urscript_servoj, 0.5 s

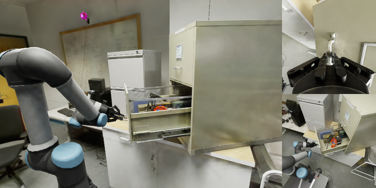R joints -166 -91 146 -185 -142 -47, 397 37 227, 57 -67 -48, 32 -36 88, 12. Camera -253 -555 592, 81 53 -24, 54 -84 -5
servoj([-2.8959, -1.5832, 2.5433, -3.2241, -2.4747, -0.8202])
rq_move(220)

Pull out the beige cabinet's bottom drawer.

servoj([-2.8148, -1.6204, 2.5495, -3.1162, -2.5217, -0.7152])
rq_move(255)
